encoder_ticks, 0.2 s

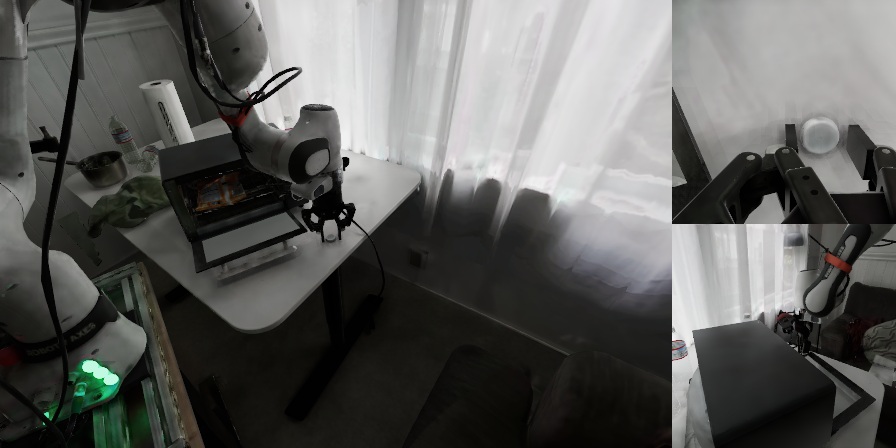R joints -10 30 12 -129 -18 157 137, 528 40 13, 0 0 -100, 88 -47 0, 42. Camera 197 -503 565, 42 65 -63, 81 -59 -7
1937,2385,2186,585,1842,3838,3602,42

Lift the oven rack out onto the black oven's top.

1935,2385,2187,586,1843,3836,3600,50
